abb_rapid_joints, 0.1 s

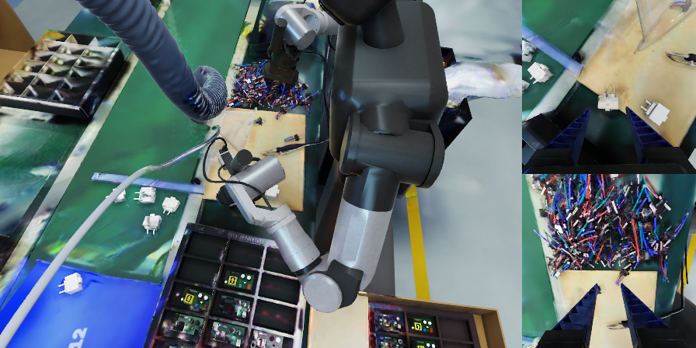R joints -6 -55 10 -141 -45 105 45, 247 -297 99, 16 -15 -97, -99 -3 -16, 44. L joints -8 39 -18 -133 41 84 97, 301 131 75, 31 -38 -87, -78 -62 -1, 68. Camera 141 579 916, 10 -53 -84, -98 -19 0
T_ROB_R: MoveAbsJ [-6.4,-55.3,10.2,-141.3,-45.2,105.2,45.1], vmax, fine, tool0;
T_ROB_R: g_MoveTo 43.5;
T_ROB_L: MoveAbsJ [-7.8,38.9,-18.3,-133.4,41.0,84.2,97.1], vmax, fine, tool0;
T_ROB_L: g_MoveTo 67.5;

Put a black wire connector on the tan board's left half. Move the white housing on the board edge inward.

T_ROB_R: MoveAbsJ [-16.1,-56.8,22.2,-137.4,-47.2,109.6,64.2], vmax, fine, tool0;
T_ROB_R: g_MoveTo 44.1;
T_ROB_L: g_MoveTo 67.4;
